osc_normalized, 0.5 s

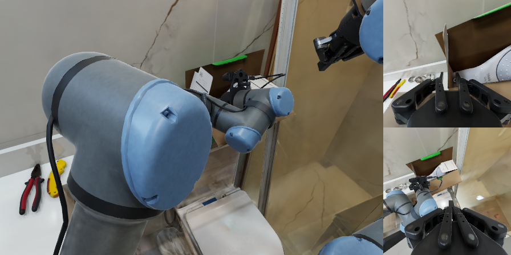R 371 -359 434, 49 2 -87, 0 -100 -3, 0. L 566 -115 194, 70 52 -49, 39 -85 -35, 35. Camera -123 -1 708, 74 -7 -67, -10 -100 0

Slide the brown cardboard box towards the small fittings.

[0.000, 0.000, 0.000, 0.000, 0.000, 0.000, 1.00, 0.022, 0.017, -0.016, 0.000, 0.000, 0.000, 0.21]
